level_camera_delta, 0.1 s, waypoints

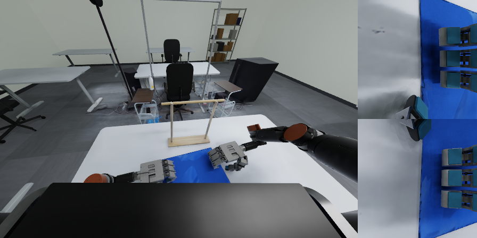R 284 684 251, -5 100 -2, 95 4 -32, 32, tips -99 -65 136, -98 -109 134, -72 -125 131, -46 -140 127. L -85 685 155, 5 100 1, 70 -5 71, 33, tips -100 66 135, -97 112 134, -69 125 131, -40 136 123. Base. Head 0 43. Camera 707, 0 70 72, 100 0 0

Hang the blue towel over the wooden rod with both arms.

R500502500501501500503t500500500i501501500 L500502500500501501502t500500500i501499499r500499500 B500500500 E500499
